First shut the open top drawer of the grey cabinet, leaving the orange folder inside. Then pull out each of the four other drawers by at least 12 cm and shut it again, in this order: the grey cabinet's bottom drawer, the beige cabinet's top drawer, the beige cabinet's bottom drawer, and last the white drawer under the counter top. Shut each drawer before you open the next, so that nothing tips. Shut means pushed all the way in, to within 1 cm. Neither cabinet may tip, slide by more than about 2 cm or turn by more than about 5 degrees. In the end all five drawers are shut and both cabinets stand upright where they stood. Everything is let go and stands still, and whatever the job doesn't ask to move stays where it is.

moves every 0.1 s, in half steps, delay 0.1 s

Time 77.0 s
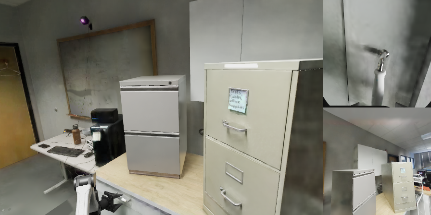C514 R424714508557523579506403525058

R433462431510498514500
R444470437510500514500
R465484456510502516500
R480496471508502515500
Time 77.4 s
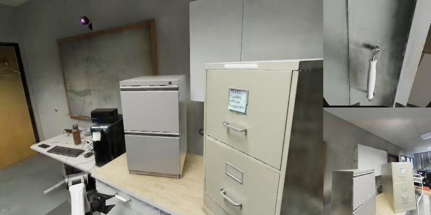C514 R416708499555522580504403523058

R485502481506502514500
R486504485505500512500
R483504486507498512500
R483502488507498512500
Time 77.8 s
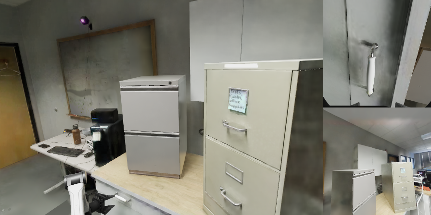C514 R416708497557522579505403523058

R484502491507498512500
R487502494505498510500
R494502498504498507500
R499504498
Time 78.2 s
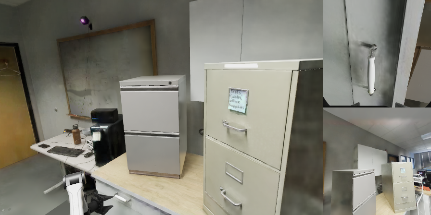C514 R414707496555522580509403520058

R498504499
hold
R497500503
R497500503
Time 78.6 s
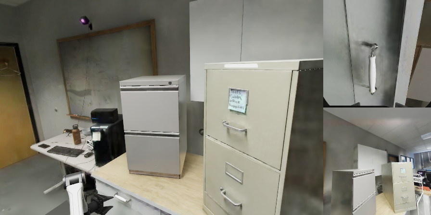C514 R414708496555523580511403520058

hold
hold
hold
hold
hold
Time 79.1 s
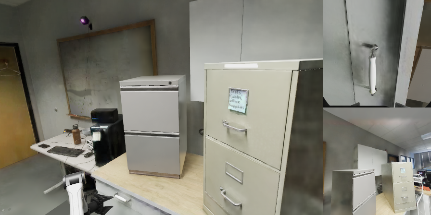C514 R414708496555523581511403520058

hold
hold
hold
hold
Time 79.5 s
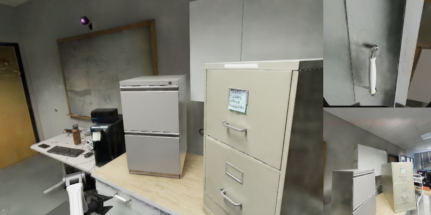C514 R414708496554523581511403520058

hold
hold
hold
hold
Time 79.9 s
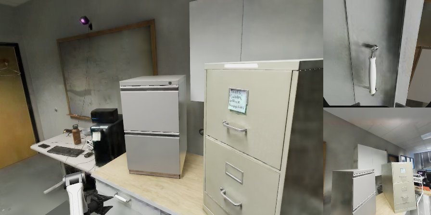C514 R414708496554523581511403520058

hold
hold
hold
hold
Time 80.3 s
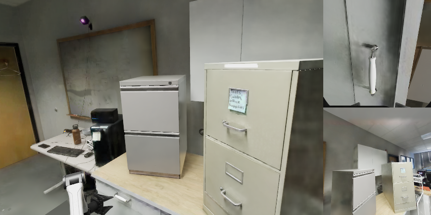C514 R414708496554523581511403520058

done
